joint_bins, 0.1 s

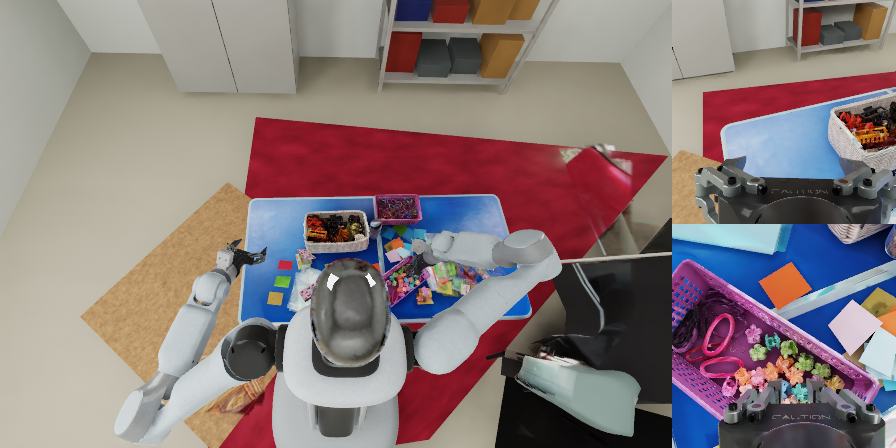R joints 40 38 -122 93 60 -13 -25, 375 -287 47, 0 26 -96, 94 -32 -9, 28. L joints 102 -39 -54 -126 -51 32 2, 417 316 242, 77 -24 -59, -30 -95 -1, 101. Camera -117 35 1432, 46 -2 -89, 0 -100 2

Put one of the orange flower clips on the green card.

126 129 129 127 128 128 129 68 128 128 128 128 128 128 128 255
